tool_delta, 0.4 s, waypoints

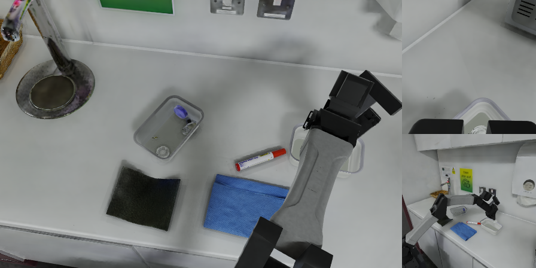R 324 645 375, 64 64 43, 52 5 -85, 1. Camera 750, 0 86 50, 100 0 0

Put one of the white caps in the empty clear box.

R445508550498490494499
